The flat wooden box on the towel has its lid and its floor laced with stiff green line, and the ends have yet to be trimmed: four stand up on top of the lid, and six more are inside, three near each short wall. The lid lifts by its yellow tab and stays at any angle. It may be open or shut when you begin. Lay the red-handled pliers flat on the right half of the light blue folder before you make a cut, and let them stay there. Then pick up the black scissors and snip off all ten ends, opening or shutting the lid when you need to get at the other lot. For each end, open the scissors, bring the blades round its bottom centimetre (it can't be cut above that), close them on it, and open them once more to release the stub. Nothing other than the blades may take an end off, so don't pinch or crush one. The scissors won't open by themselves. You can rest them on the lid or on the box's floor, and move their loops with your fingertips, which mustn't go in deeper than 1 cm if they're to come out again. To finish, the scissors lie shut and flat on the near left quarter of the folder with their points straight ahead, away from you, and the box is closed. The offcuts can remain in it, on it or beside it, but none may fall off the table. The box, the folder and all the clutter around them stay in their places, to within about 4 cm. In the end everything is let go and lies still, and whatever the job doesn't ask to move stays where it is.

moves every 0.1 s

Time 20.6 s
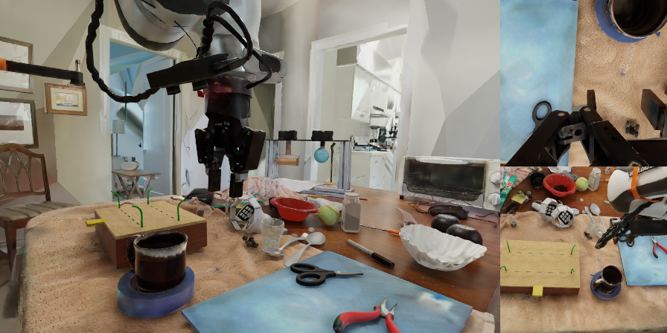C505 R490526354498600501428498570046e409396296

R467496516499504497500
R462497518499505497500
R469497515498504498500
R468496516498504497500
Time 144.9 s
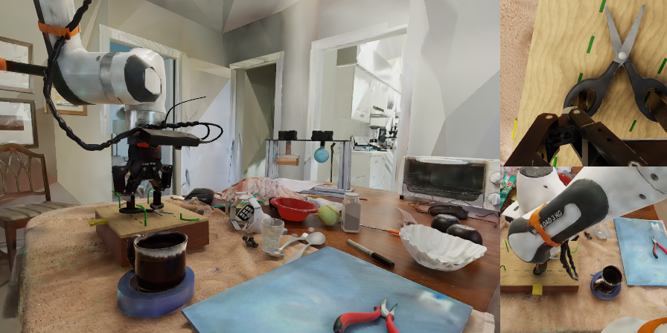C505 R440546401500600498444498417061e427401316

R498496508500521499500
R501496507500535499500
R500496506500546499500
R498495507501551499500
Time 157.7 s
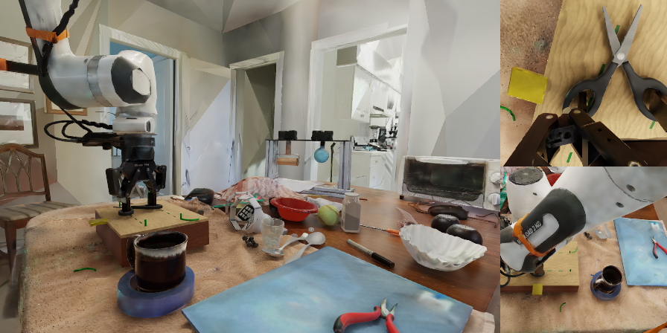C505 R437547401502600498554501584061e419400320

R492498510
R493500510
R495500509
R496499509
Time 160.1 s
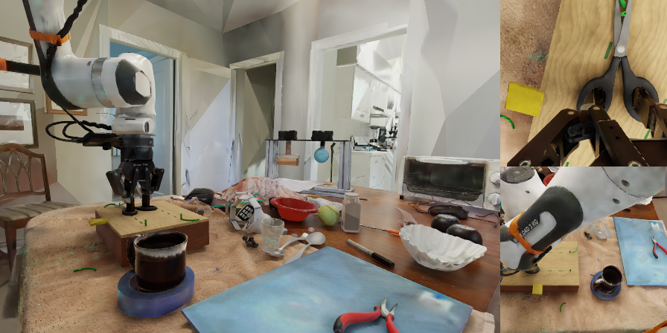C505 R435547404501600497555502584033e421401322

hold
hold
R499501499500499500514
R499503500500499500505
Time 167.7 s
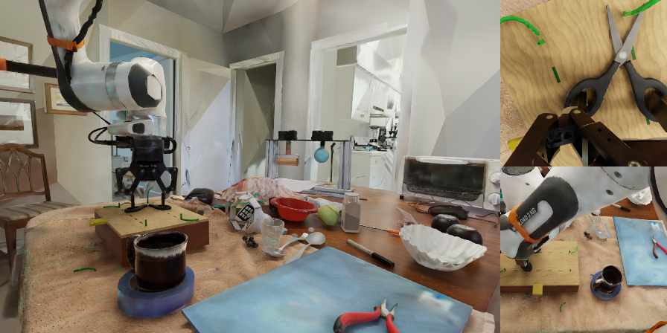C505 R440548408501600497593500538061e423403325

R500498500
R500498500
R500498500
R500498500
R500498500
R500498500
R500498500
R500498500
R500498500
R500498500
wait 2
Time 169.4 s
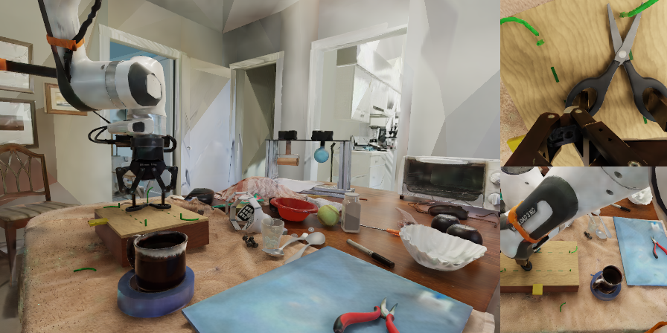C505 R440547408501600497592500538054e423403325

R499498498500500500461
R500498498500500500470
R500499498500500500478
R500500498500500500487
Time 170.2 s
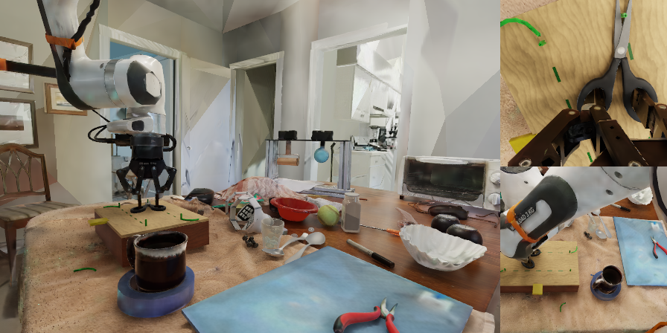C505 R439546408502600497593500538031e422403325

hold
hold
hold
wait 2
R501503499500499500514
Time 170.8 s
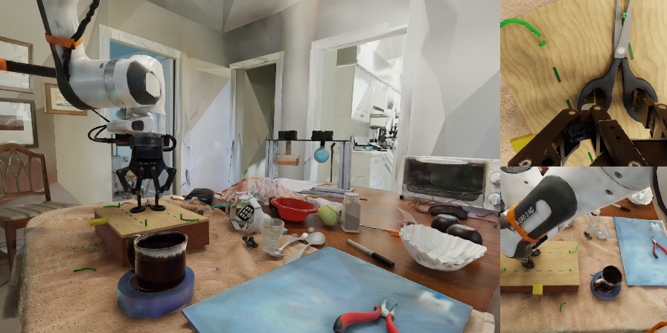C505 R439546408501600497593500537031e422403325

R501505499500499500505
R501505500500499500505
R502504502
R503503504
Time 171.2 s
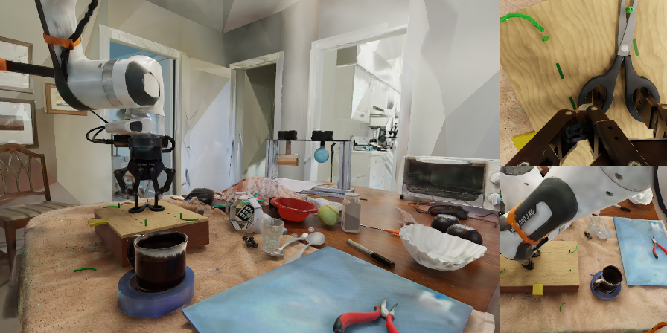C505 R439547407501600496593500538036e422402324

R503503505
R503503505
R503503505
R503503505
R502503505
R501503505
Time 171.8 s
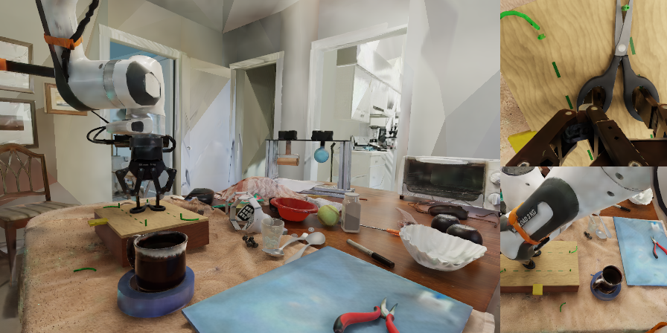C505 R440547407502600497592499538036e422403324

R499503505
R498503504
R498502504
R498502503
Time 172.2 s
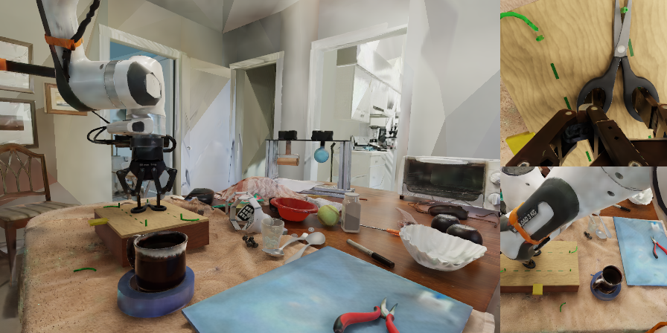C505 R440547408502600497592499539036e422403325

R498502503
R498502502
R498502501
R497502500
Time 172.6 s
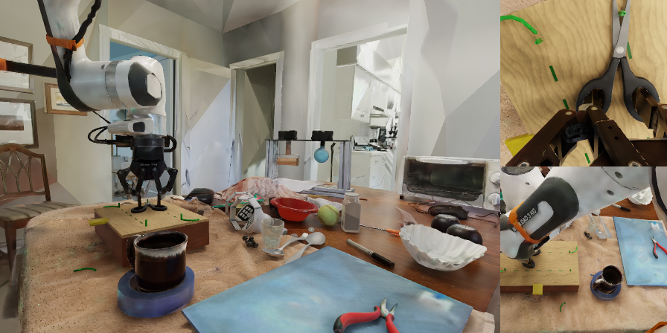C505 R440547408502600497592499539036e423403325

R497502500
R497502500
R497502500
R497502500
R497502500
R497502500
R497503502500501500512
R496504504500501500512
R496504504500501500510
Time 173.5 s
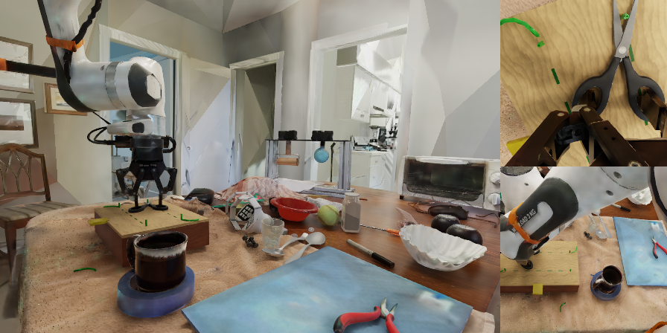C505 R439548409502600497592499539047e423403325

R498503503
R499502501
R499502501
R499502500
R499502500
R499502500
R499502500
R499502500
R499502500
R499502500
R499502500
R499502500
R499503501500501501513
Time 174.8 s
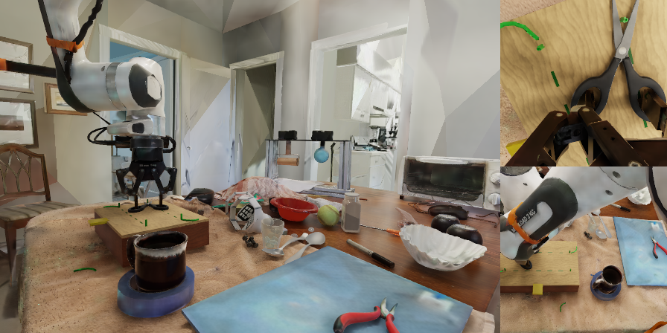C505 R439548409502600498592499539049e423403326

R498503501500501501513
R499503501500501501511
R499502499
R500495498
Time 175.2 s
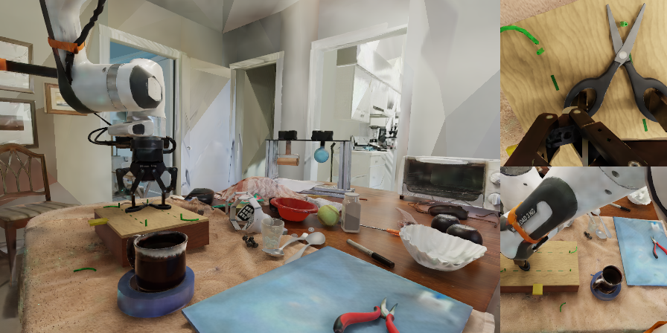C505 R439548410501600498592500539061e424404326

R500488498
R503488490499500499500
R505488484
R506488482
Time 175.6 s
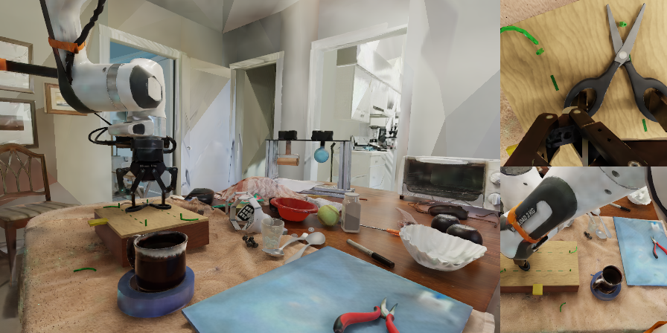C505 R439548410501600498592500538061e424404326

R507487478
R508487476
R507487476
R507487476
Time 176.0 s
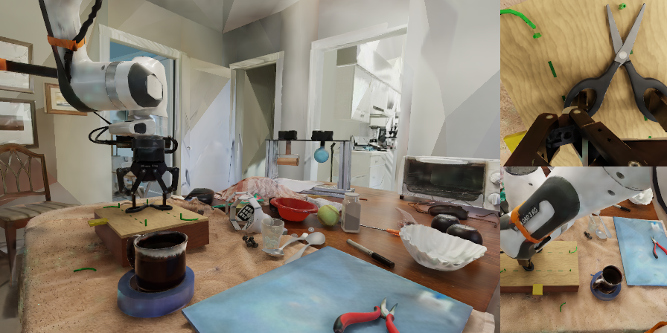C505 R441548407501600497592501538061e423403324

R506487478
R506487480
R504490484
R503493487
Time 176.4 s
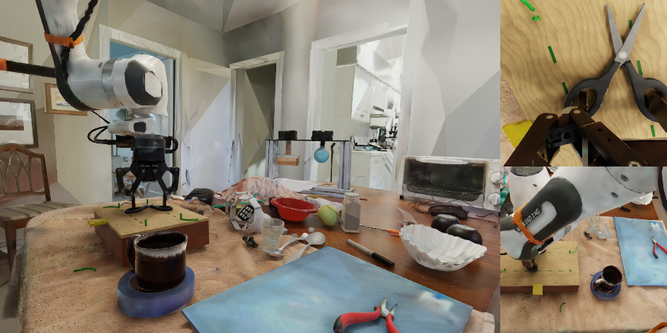C505 R442548404501600497592501538061e421402323

R502494489
R503493490
R503493490
R503493490
R503492490
R503492490
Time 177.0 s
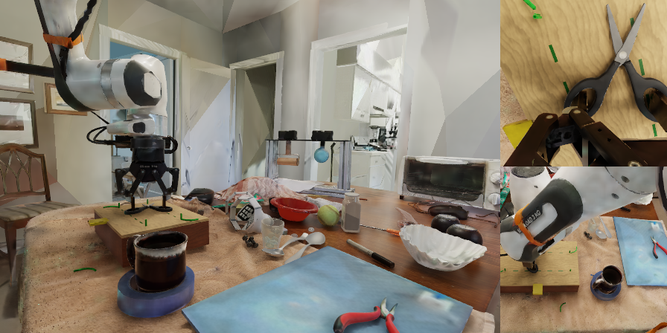C505 R442548403501600497592500538061e421402323

R503492491
R502493493
R501494497
R500496499
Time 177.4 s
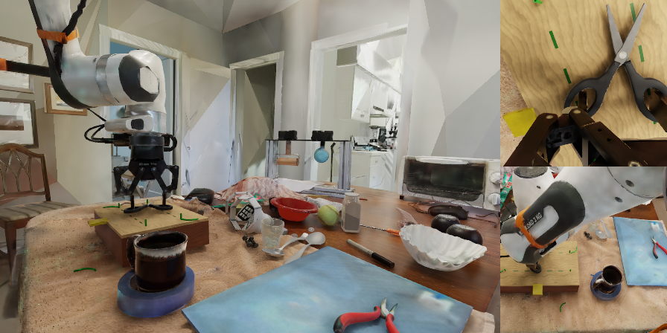C505 R443546401503600497592499539061e419401321

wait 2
R499502502
R500502502
R499502502
R499502502
R499502502
R499502502
R499502502
R500502502
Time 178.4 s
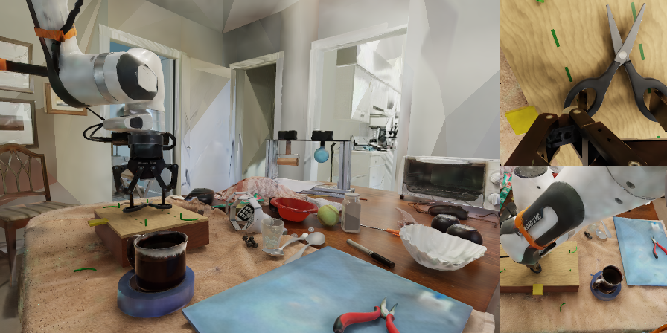C505 R442546401503600497592499539061e418400320

R500501502
R501501503
R501502503
R502504503
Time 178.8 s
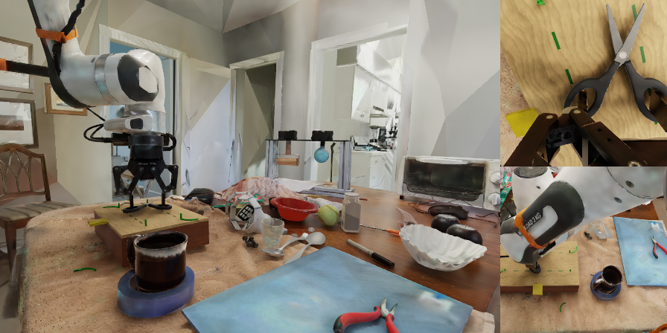C505 R442546401502600497592499539061e418400321

R502504501
R502503500
R503502500
R504500500
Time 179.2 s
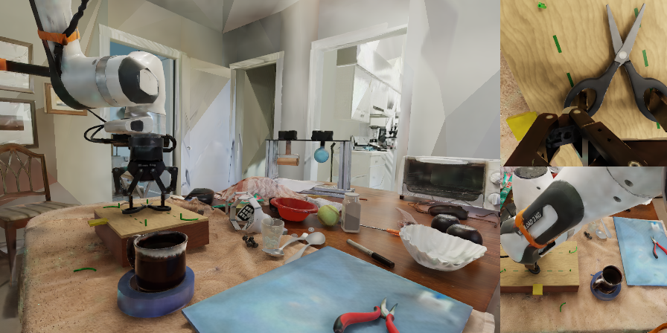C505 R441547402501600497592500539061e419401321

R504500500
R504500499
R503500499
R502500499
hold
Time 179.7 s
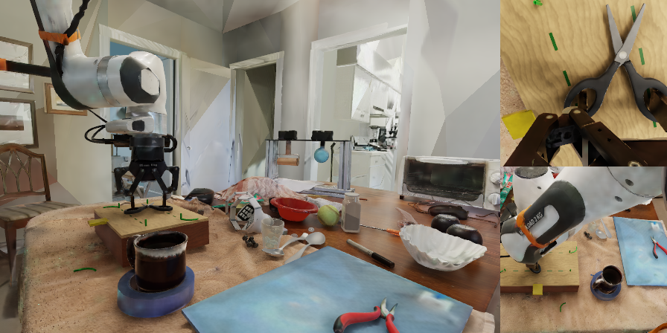C505 R443547401502600497592499539061e420401321

hold
hold
R499500500500500499460
R499500500500500500460
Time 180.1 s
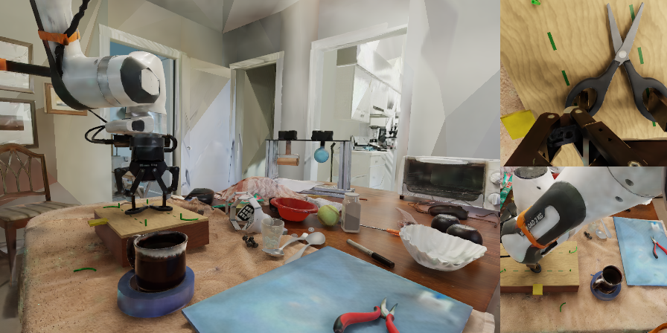C505 R443547401502600497592499539054e420401321

R499500500501500500460
R498500500501500500464
R498500500500500500473
R498501499500500500482
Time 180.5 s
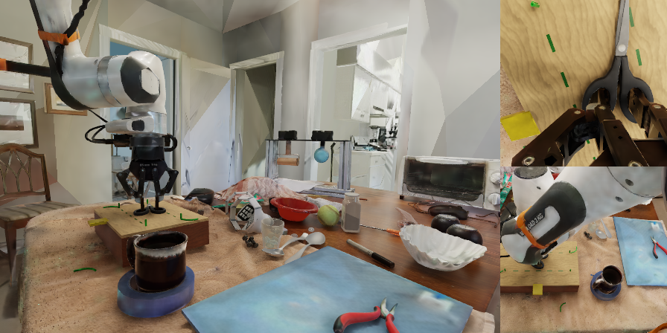C505 R443547402503600498592498539021e420401321

R500500500500500500490
R500500500500500500495
R500500500500500500495
R500500500500500500495
R500484500
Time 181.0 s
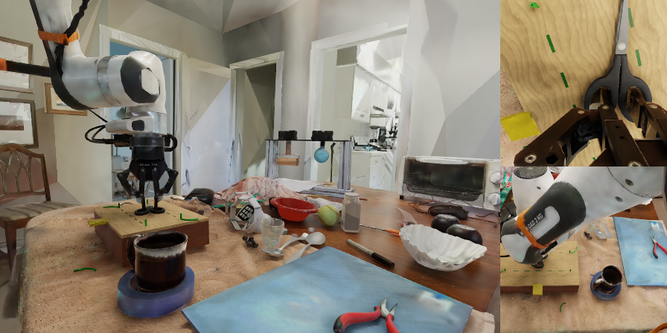C505 R443547402503600498592498539019e419401321

R499469500
R503450496500503500490
R507435489499505499490
R516440476499509498490
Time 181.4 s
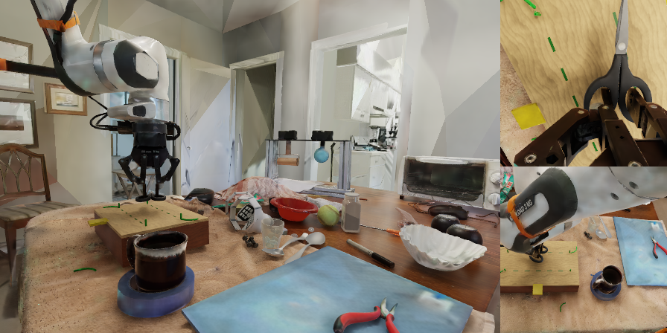C505 R444537402501600499594499533019e412398317

R521451465499512498490
R525464457499513499490
R519479461499510500490
R520488460499510501490
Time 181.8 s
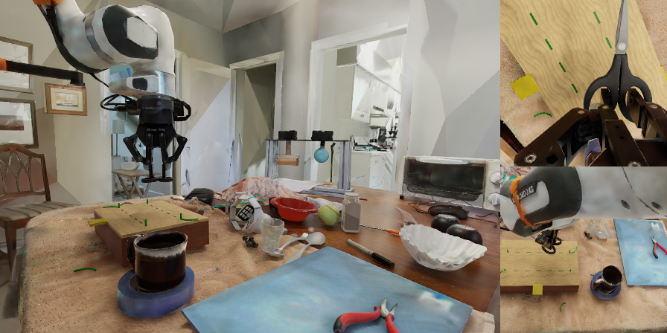C505 R451526394503600499598497520019e400396309

R521493458500511502490
R524495454500512502490
R520495462500509502490
R520494462500509501490
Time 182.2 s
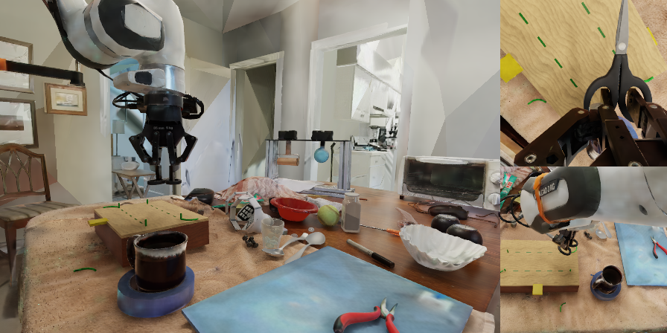C505 R458526384502600499600498508019e397396305

R520494461500510501490
R522495457500512501490
R517495464500509501490
R518495463500510502490
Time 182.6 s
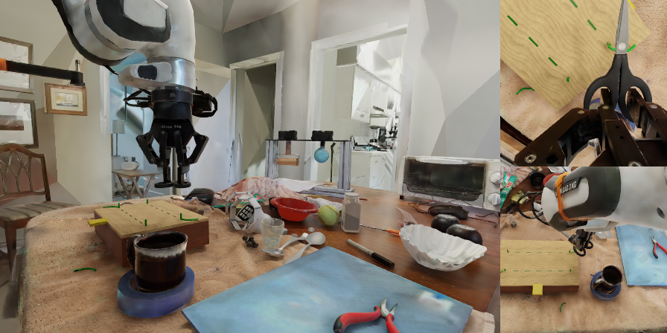C505 R465526375502600499600498496019e395396303

R519495462500510502490
R523495458500512502490
R517495465500510502490
R517496464500510502490
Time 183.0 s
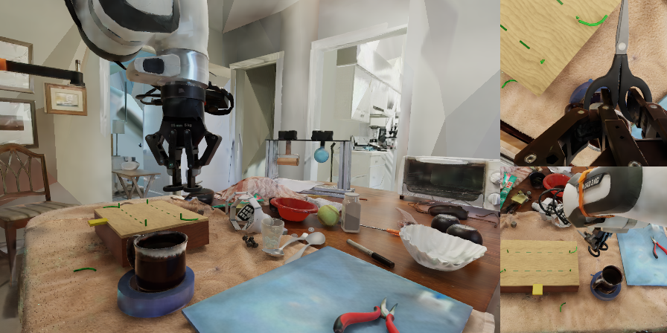C505 R473526365501600499599499484019e395396302

R518496462500510502490
R521496458500512502490
R517495465500509502490
R518495464500510501490
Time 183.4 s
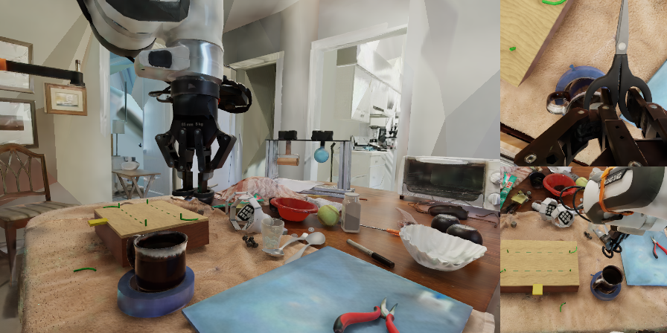C505 R479526356500600500596500471019e395396302

R519495462499510501490
R522496457499512501490
R518496464499509501490
R519499463499510502490
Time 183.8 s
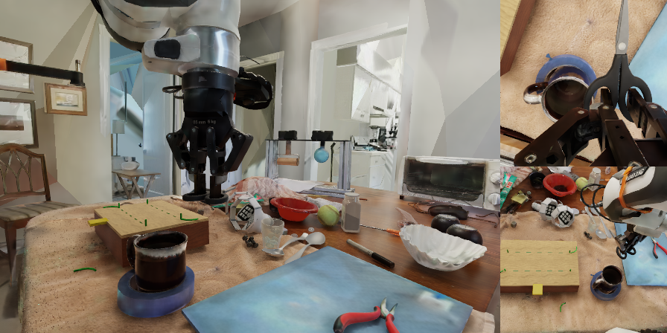C505 R486526346500600501592500460019e397396301

R520502463499511502490
R524505460498514502490
R520505468498511502490
R521514472499512502490
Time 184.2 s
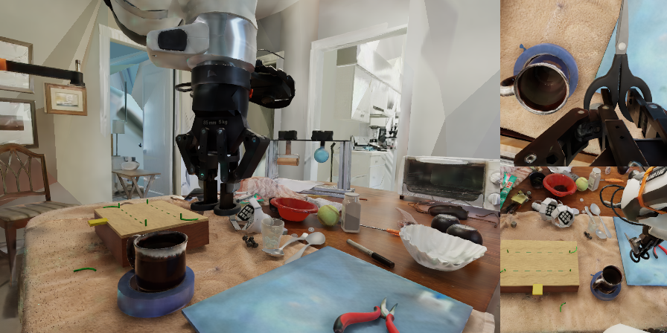C505 R491527336499600501586501449019e399396301

R522522476499514502490
R523529475499516501490
R521538479499516502490
R517544483500515502490
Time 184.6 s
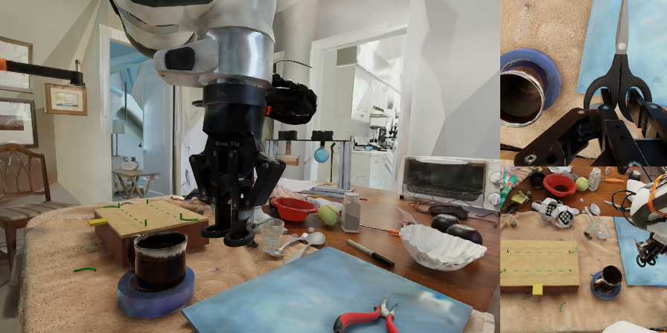C505 R495533330499600501578501438019e407396302

R514544488500514502490
R512536492500511502490
R510531495500508501490
R510525497500505501490
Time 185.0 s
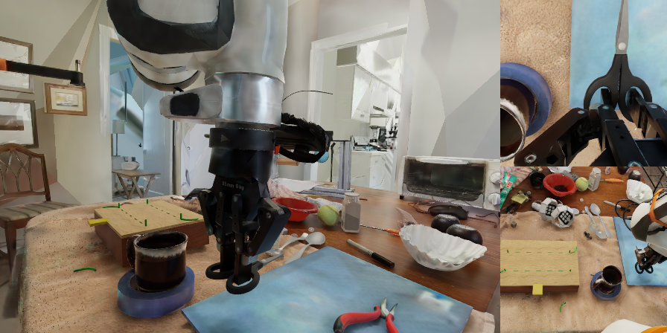C505 R497546327497600501570503428019e420398303

R509522497499504500490
R508518497
R507514496
R506512497
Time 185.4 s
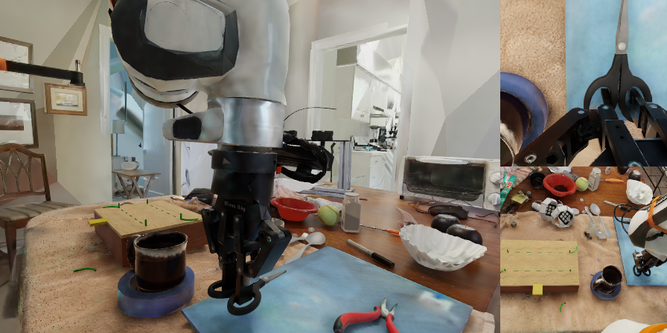C505 R498551327497600501568502427019e426399303

R506510497
R506510497
R506510497
R506510497
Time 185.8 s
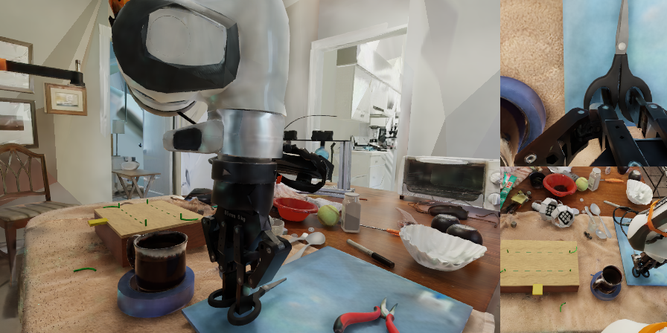C505 R498554327497600500568502426019e429400303

R506507497
R505505497
R505502497
R505500497
